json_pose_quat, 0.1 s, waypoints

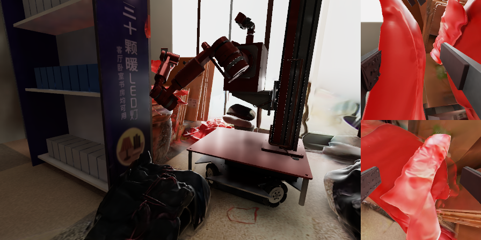R 594 -239 693, 76 23 -60, 42 -88 19, 94. L 543 23 719, 54 -83 -14, -7 12 -99, 56. Camera -194 1065 626, 49 -84 -22, -86 -51 1
{"right": {"position": [0.594, -0.239, 0.693], "rotation": [0.011, -0.862, -0.240, -0.446], "gripper": 0.094}, "left": {"position": [0.543, 0.023, 0.719], "rotation": [0.185, -0.212, 0.724, -0.630], "gripper": 0.056}}

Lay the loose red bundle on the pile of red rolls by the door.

{"right": {"position": [0.590, -0.235, 0.706], "rotation": [0.007, -0.803, -0.316, -0.505]}, "left": {"position": [0.543, 0.023, 0.718], "rotation": [0.188, -0.212, 0.723, -0.630], "gripper": 0.017}}
